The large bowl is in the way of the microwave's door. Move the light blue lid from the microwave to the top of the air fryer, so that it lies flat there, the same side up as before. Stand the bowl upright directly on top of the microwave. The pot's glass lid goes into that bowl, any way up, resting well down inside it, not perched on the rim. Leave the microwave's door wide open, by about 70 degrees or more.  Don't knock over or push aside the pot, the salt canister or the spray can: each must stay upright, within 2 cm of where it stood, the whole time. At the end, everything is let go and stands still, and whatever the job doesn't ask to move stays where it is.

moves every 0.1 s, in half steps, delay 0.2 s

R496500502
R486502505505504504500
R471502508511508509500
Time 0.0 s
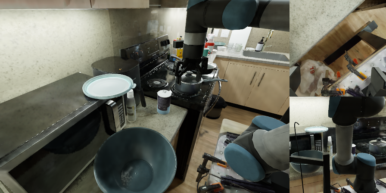C533 R545569384502600499595498530085

R456504509517512513500
R441502508521514519500
R431502505523518525500
R422498500524520531500
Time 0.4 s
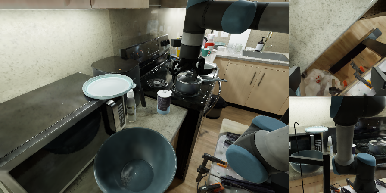C533 R537569386495600508597503524085

R415492493523522535500
R412484483521522539500
R412478473519522545500
R416474465513520548500
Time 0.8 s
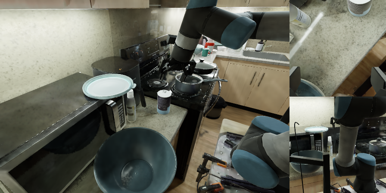C533 R522566386476594525597522513085

R423470456509518550500
R431466449505514549500
R441466442502512547500
R453466443499510544500
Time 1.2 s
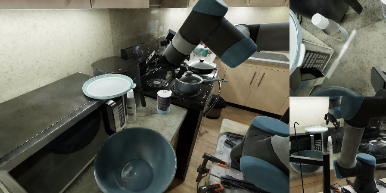C533 R507560379452580536586550505085

R463470446495508539500
R473476454494506534500
R482482461496504525500
R491492476496502515500
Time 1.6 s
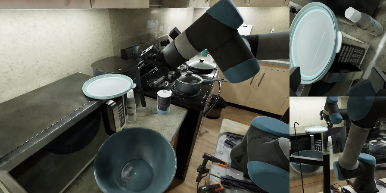C533 R500552370435565539570571500085

R499502489
R501508498
R501508498
R501506498
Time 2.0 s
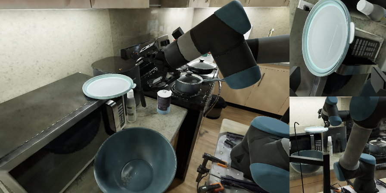C533 R498551367431561538565576498085

R501506498
R503506500
hold
hold
hold
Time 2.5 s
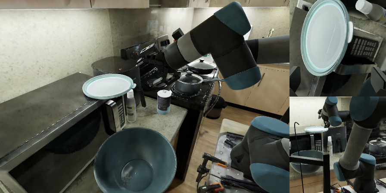C533 R499552367431561538566575498085

hold
R497500500
R492504504500502503500
R483508509501502508500
R473514515501504511500
R467520517500504513500
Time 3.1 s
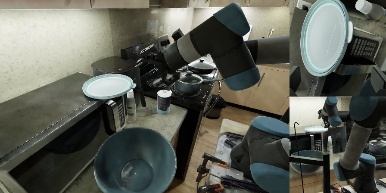C533 R497552368429559539563577498085

R464526520499506517500
R464530520500506520500
R464534520499506522500
R465536519499506522500
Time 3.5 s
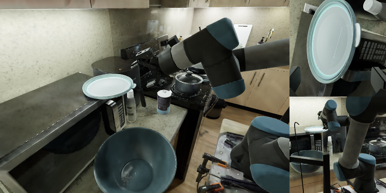C533 R491556371425552541556583496085

R469538517499506524500
R476538515499506524500
R484538511499506524500
R490536507497506523500
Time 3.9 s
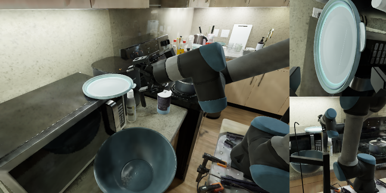C533 R486561374420540544542590494085

R496534502499506524500
R500530500497504523500
R507528498499502522500
R508524496498502519500
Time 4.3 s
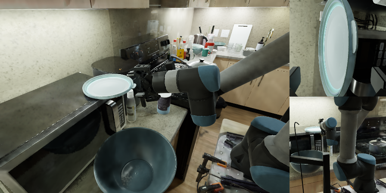C533 R485567374416528547528596493085

R511520496498502516500
R509516495497502513500
R508514496498502509500
R504510498
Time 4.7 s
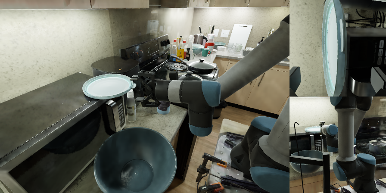C533 R487570374414519547517598491085

R503506500
hold
hold
hold
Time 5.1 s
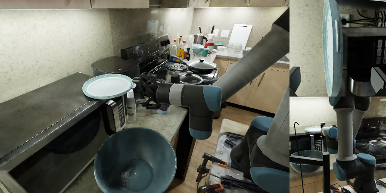C533 R487571373414517548515598491085

hold
R493502502502500501480
R487504507502500501480
R481506511500500500461
R480506513500500500477
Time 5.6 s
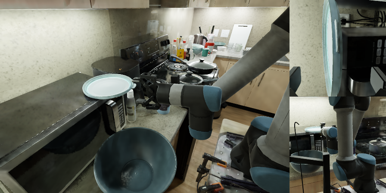C533 R486571374414517548515599492069

R475506513500500500472
R471506515500500500487
R469504517500500500491
R472504516
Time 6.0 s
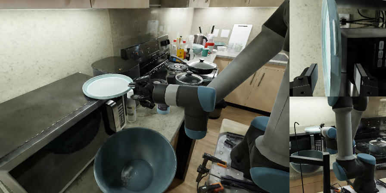C533 R483573376414517548515599491037

R473504515
R481504511
R485502509
R490502507
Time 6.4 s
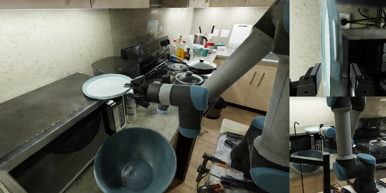C533 R478573378414517548515599491036

R488500506
R492502504500500500464
R495500504500500500464
R496500502500500500465
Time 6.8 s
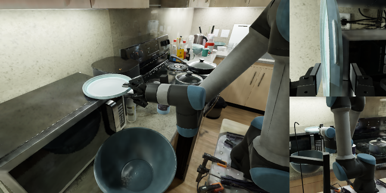C533 R477574379414517548515599491035

R496500502500500500481
R497498500500500500488
R499500502500500500490
R499498502500500500490
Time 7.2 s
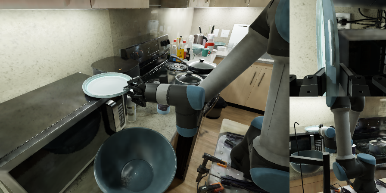C533 R477574379414517548515598491011

R499498502502500501490
hold
hold
hold
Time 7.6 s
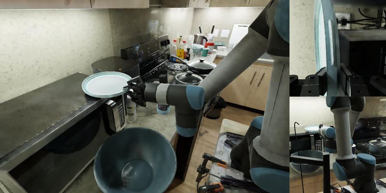C533 R477574379414517548514599492010

hold
R500486500
R500474500
R501464498
R501464498
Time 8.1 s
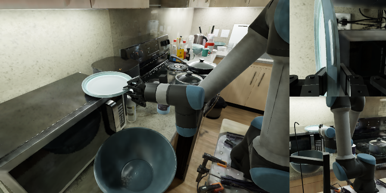C533 R477572379414517548515599491010

R500464500
R500464500
R500476500
R501486498
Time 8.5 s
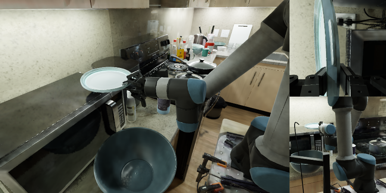C533 R477566379414517548515599491010

hold
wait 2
R498498516
R491502558
R484506619498502499490
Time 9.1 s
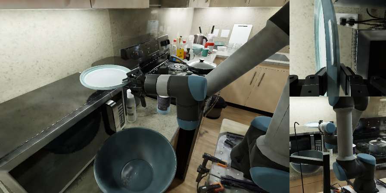C533 R477565380414517548515599492010

R489510675498504499490
R505512710
R528514723500506500490
R546514712
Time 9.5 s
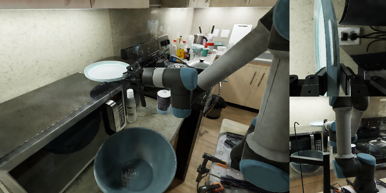C533 R475565406415517549514599491010

R553512674
R542510616500502500490
R521508551
R506508515
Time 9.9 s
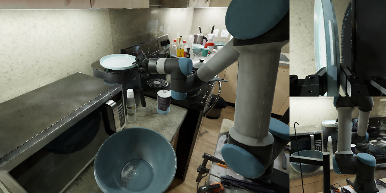C533 R483566439416517551514599491010

R499506502
R499506502
R500506500
R502506501
R500504500
hold
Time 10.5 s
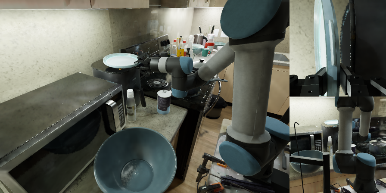C533 R484567440416517552514599491010

R500514500
R500522500
R500522500
R500514500
